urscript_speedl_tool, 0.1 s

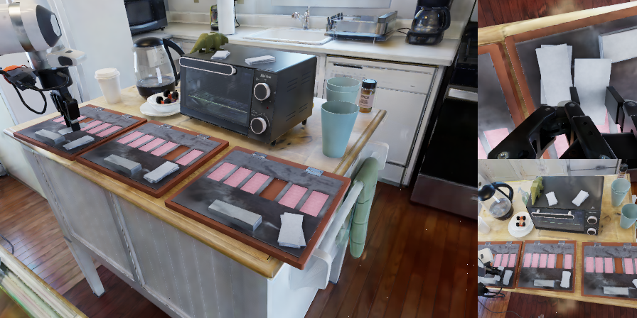R -491 352 786, 1 100 0, -72 0 69, 34. Camera 410, -2 52 85, 100 3 0

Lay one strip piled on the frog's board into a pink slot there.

speedl(in_tool([-0.027, 0.155, -0.004, -0.01, 0.02, -0.18]), a=5)
rq_move(255)
